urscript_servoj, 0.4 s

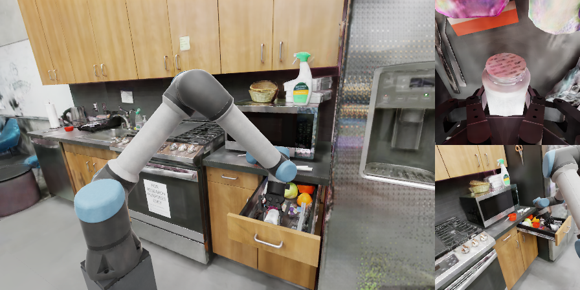R joints -214 -44 92 -116 -108 -38, 510 -276 -92, -47 -7 -88, 14 -99 1, 50. Camera -204 -552 483, 76 57 -31, 59 -81 -6
servoj([-3.7331, -0.7729, 1.5994, -2.0223, -1.8915, -0.6698])
rq_move(106)

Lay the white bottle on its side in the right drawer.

servoj([-3.7322, -0.7629, 1.6007, -2.0313, -1.8921, -0.6688])
rq_move(226)
